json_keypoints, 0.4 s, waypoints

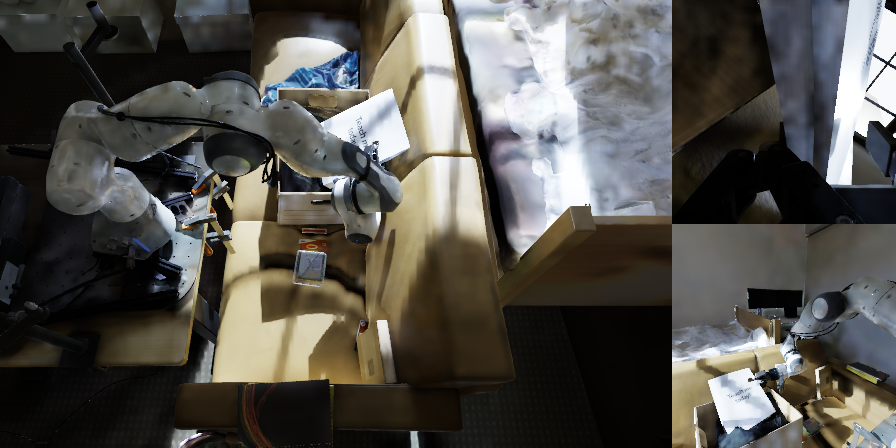R 657 271 -21, 22 96 -17, -47 26 84, 57. Camera 508 -536 1063, 1 46 -89, 100 -2 0
{"arm": {"points": [629.7, 156.2, -1.3, 674.8, 261.7, -53.6, 638.4, 281.3, 11.2]}}

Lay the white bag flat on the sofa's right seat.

{"arm": {"points": [631.3, 155.9, -2.0, 661.9, 268.7, -31.1, 652.4, 273.9, -14.0]}}
